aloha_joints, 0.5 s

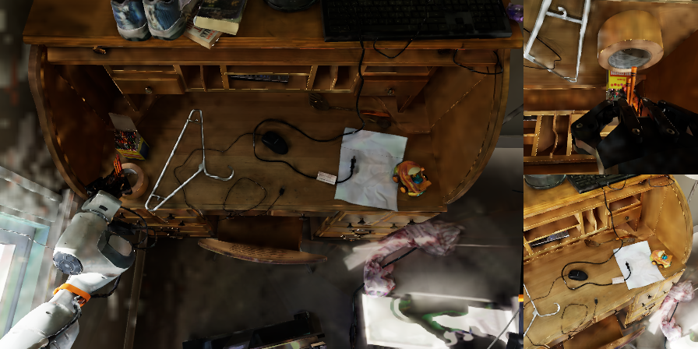R joints 80 66 -51 -116 33 196 39, 684 261 291, 82 -16 -54, 20 98 1, 19. Camera 255 -106 1222, 34 -7 -94, -20 -98 0
[1.389, 1.146, -0.895, -2.019, 0.576, 3.413, 0.687, 0.22]

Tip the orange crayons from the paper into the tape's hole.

[1.414, 1.175, -0.933, -2.000, 0.588, 3.377, 0.698, 0.00]
